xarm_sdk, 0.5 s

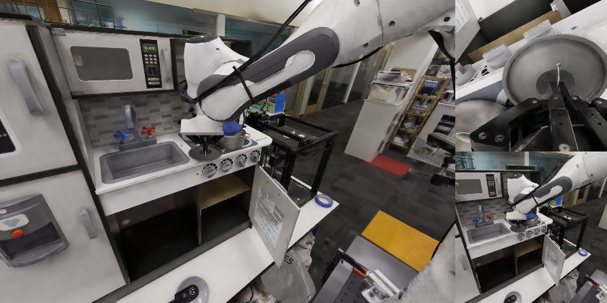R 642 140 551, 25 -18 -95, 57 82 -1, 3. Camera 154 464 859, 66 -58 -48, -64 -77 5
arm.set_servo_cartesian([642.1, 139.8, 550.6, -179.7, 17.9, 145.6])
arm.set_gripper_position(30)

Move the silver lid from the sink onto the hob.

arm.set_servo_cartesian([644.7, 139.1, 546.3, -179.7, 17.9, 145.6])
arm.set_gripper_position(343)
